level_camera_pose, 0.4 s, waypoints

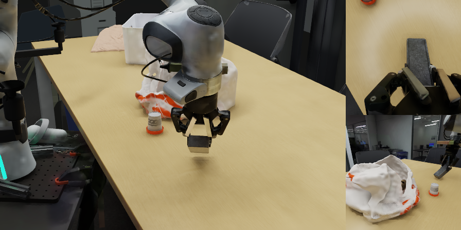R 66 513 1010, 1 96 28, 99 2 -10, 47. Camera 591, 0 40 92, 100 0 0
R517628503501596528599502490047

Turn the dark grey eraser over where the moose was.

R513623504499600492600500495008
